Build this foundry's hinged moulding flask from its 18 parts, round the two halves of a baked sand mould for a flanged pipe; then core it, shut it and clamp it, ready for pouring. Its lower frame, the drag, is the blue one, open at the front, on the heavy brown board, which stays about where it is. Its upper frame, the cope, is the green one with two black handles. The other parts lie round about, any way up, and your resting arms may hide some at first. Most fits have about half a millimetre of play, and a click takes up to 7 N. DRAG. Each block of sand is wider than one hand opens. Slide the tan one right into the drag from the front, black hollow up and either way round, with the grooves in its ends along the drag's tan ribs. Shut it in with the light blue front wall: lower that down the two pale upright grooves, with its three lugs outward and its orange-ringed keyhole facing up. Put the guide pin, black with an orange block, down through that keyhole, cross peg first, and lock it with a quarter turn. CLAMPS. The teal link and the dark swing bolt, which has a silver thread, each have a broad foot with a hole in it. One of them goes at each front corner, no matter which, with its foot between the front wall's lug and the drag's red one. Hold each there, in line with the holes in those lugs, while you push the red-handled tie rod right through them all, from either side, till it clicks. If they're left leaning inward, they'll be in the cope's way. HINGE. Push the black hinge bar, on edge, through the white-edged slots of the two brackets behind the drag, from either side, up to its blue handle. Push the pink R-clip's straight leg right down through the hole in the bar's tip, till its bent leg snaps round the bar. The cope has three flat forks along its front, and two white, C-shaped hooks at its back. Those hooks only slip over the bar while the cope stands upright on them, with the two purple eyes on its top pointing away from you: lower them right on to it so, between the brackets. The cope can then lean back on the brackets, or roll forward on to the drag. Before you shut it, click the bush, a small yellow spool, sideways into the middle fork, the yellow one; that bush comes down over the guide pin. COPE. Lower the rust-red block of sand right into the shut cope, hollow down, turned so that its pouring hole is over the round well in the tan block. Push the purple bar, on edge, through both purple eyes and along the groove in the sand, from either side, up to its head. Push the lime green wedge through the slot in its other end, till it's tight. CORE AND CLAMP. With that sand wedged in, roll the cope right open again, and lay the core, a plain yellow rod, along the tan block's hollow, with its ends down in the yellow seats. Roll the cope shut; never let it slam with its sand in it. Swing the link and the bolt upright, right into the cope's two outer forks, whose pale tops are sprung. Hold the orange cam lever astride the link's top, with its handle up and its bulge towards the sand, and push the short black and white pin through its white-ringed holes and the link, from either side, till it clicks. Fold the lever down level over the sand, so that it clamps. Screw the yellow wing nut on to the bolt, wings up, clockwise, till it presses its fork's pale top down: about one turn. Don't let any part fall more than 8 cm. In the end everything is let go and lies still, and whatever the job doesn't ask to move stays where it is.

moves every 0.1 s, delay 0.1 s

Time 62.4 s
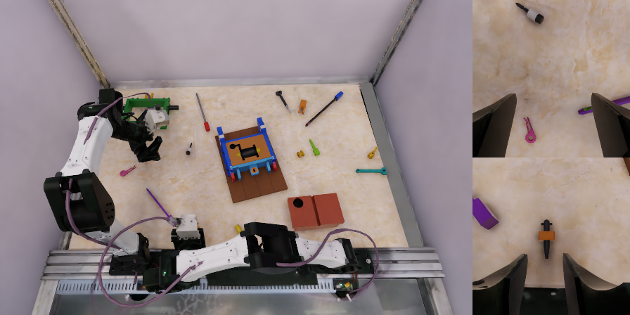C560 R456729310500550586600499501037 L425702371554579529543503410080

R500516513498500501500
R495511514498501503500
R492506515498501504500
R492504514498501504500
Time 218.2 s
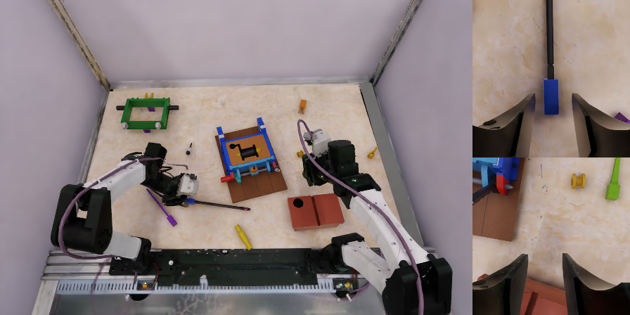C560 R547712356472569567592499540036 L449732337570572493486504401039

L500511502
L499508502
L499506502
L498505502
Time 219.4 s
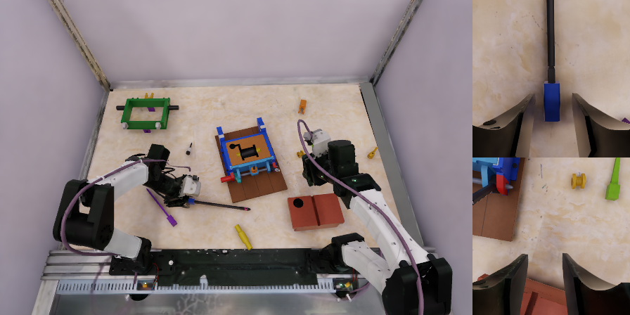C560 R547712356472569567592499540036 L450735337568573493486503401039

hold
hold
L500499500500500500460
L500499500500500500460
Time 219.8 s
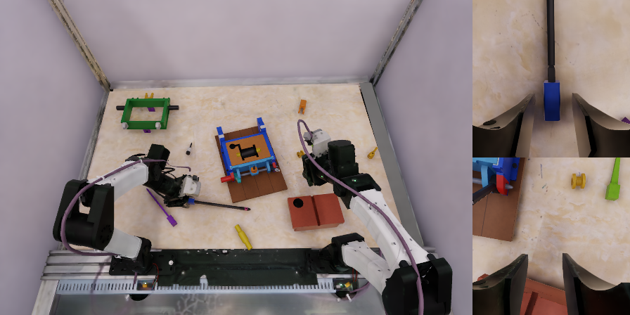C560 R547712356472569567592499540036 L450735337568573493486503401033

L500499500500500500474
L500499501500500500485
L500499501501500500484
L500499501501500500484
L500493501
L500487501
L500476501
L501465501
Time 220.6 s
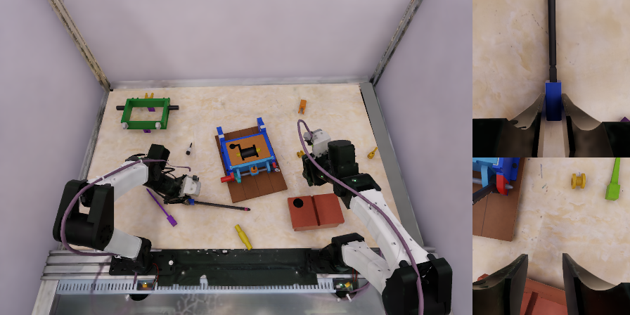C560 R547712356472569567592499540036 L450735337568573493486503401016

L502468502
L502477500
L501489496
L501493495
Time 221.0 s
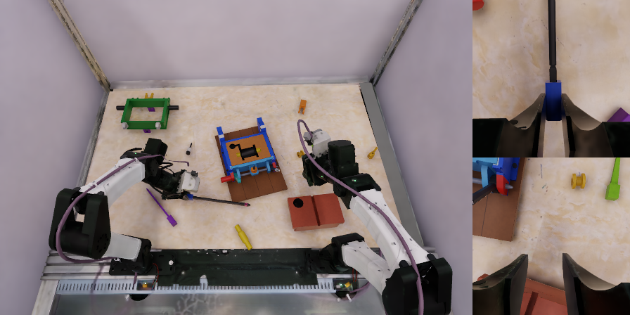C560 R547712356472569567592499540036 L449728338567574494486505401016

L501493498
L502493500
L502493501
L502494502
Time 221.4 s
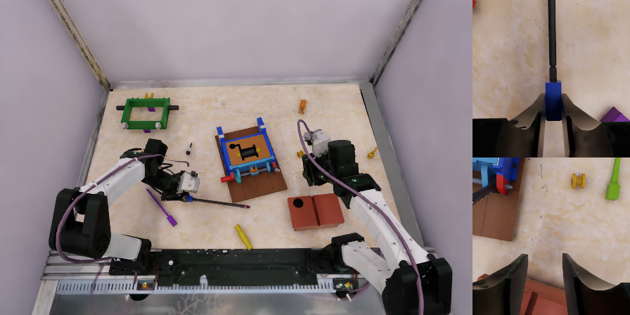C560 R547712356472569567592499540036 L449728337567574493486503401016

L502495501
L501497500
L501498500
hold
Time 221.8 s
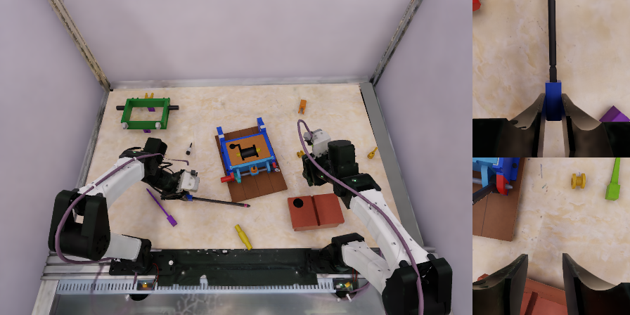C560 R547712356472569567592499540036 L449727337567574494486504401016

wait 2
R488496508499501500500 L498485504500499499490
R476492516498502501500 L496471507500498499490
R465487524498503502500 L494458509500497498490
R459481532500505504500 L490455509500496499490
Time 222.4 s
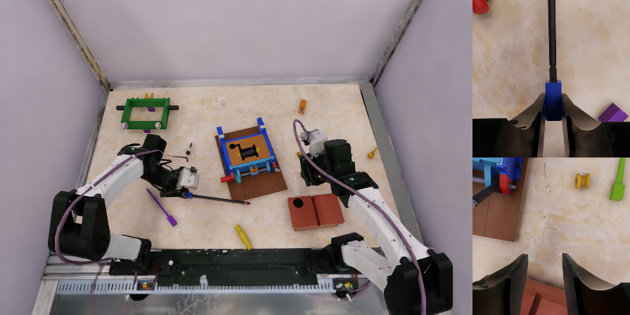C560 R544713357472571564591499541036 L449722339567574495487505401016

R460479535502508504500 L487457505498496499490
R461477537503509505500 L487459503496497499490
R459479539503509506500 L483464507496497499490
R458483539503509506500 L480470512495496499490
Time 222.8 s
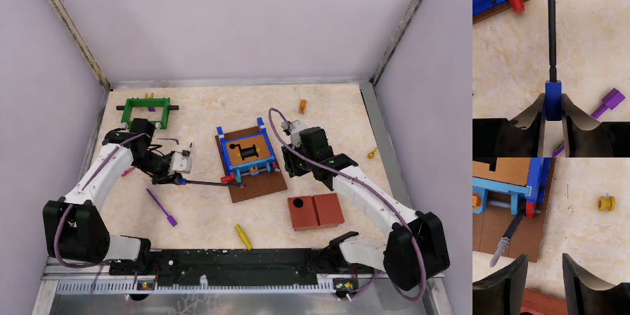C560 R532712364472575560592502540036 L446706344568573501493508401016

R457486537503509506500 L478476516494495498490
R456489536503508506500 L475487521494494498490
R455490537503508506500 L473494524495493498490
R455492538503508506500 L472498527496493498490
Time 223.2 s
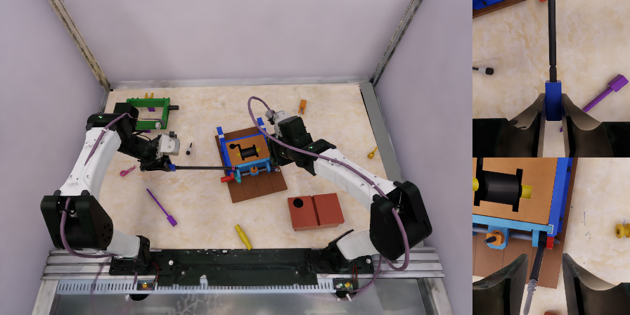C560 R520712372473576559593504536036 L439697352568573506501507400016

R455495537502508506500 L471502530497493498490
R455498536502508506500 L471502533498493498490
R455500535502507506500 L471503533498492497490
R467497526503506506500 L472511532498492497490
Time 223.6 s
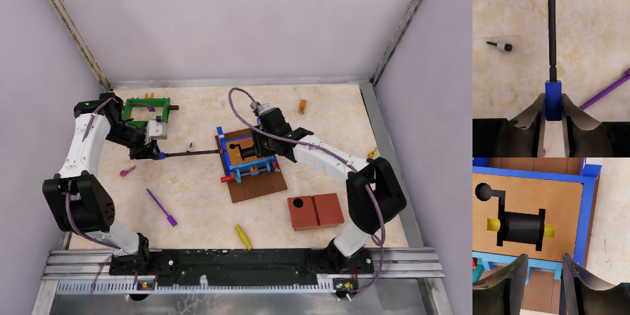C560 R509715381474577558594507532036 L429696362567573511511506401016

R478492518504505505500 L473519531498492497490
R488488511505504504500 L476525528498493497490
R490485510505504504500 L479534527500494498490
R490485510505503504500 L482540526502495498490
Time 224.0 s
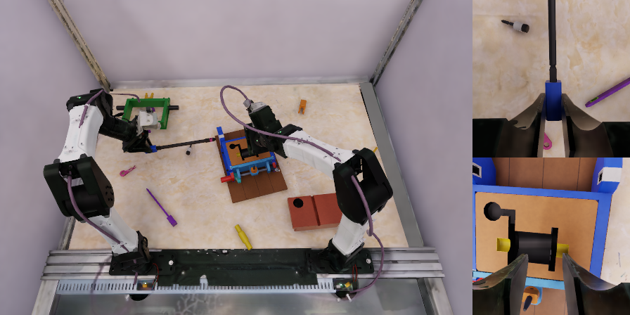C560 R504718383475577558595509530036 L421700370567573515519502402016

R490486510505503504500 L485545523503496499490
R491487509505502503500 L489549517501496498490
R494492506503501502500 L491548514500497498490
R497497503 L493542512500497498490
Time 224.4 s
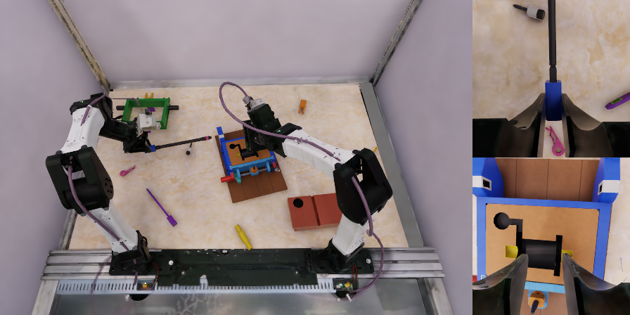C560 R502714386473574562595511528036 L417712376566573518522504403016

L494536510500497498490
R501502500 L495531507500497498490
R501503499 L496527505499497498490
R501503499 L500522503499498498490
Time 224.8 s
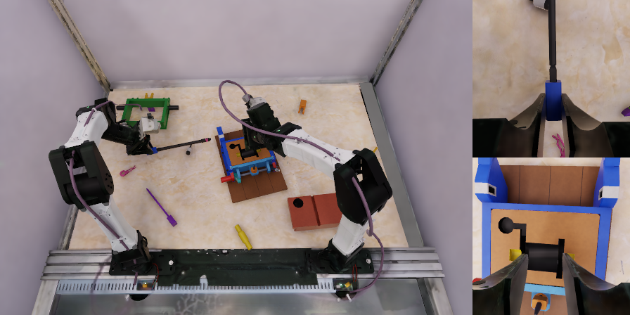C560 R502713386473573562595511528036 L416718378566573520523505403016

R501503499 L504518502498498498490
R501503499 L507516500498498497490
R501502499 L510515499497499497490
L512515499497499497490
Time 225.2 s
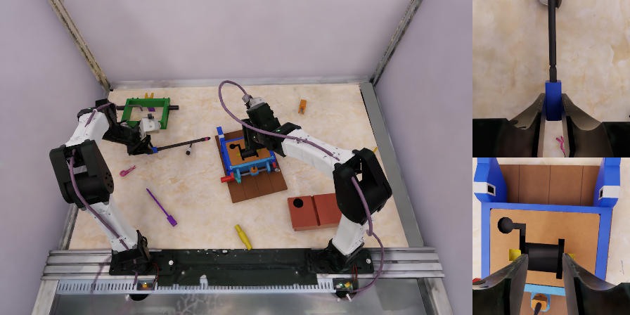C560 R502713386473574562595511528036 L416720380565573522525506403016

L511513499497500498490
L508513498497500498490
L504513497498499498490
L502513496498499498490
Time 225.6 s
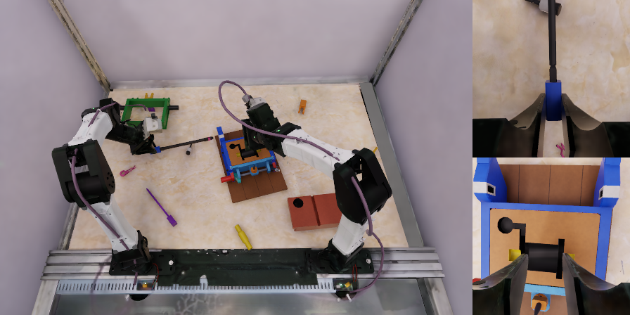C560 R502714386473574562595511528036 L418720381566572521525506403016

L502513496498499498490
L503511496498500498490
L502509497
L502506499
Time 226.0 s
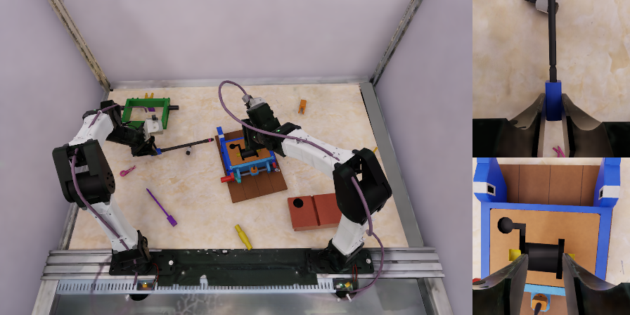C560 R502714386473574562595511528036 L419722380566572521525505403016

L501505499
L501503499
hold
hold
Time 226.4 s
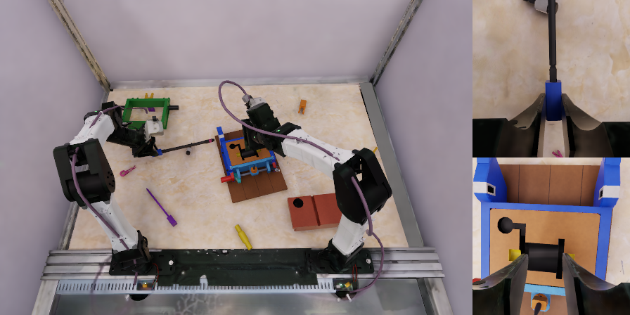C560 R502714386473574562595511528036 L419723380567572521525504403016

hold
L502499500
L504499501
L506498501
L507497501
L506497501
L503498501
